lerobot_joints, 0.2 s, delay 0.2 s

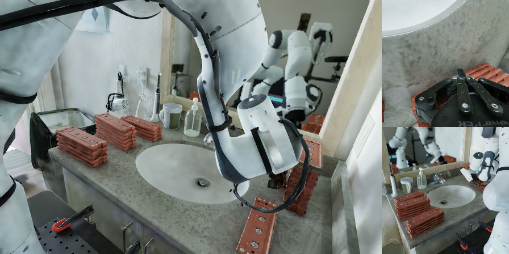R joints -31 33 -12 -115 -67 187 125, 583 -388 15, 46 -35 -82, 87 0 49, 0. Camera -44 -374 401, 81 45 -38, 52 -85 11
{"j1.pos": -30.7, "j2.pos": 32.5, "j3.pos": -11.7, "j4.pos": -114.8, "j5.pos": -67.1, "j6.pos": 187.0, "j7.pos": 125.0, "grip.pos": 0}

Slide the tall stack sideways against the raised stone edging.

{"j1.pos": -37.1, "j2.pos": 33.2, "j3.pos": -5.9, "j4.pos": -113.3, "j5.pos": -63.7, "j6.pos": 183.0, "j7.pos": 118.7, "grip.pos": 0}
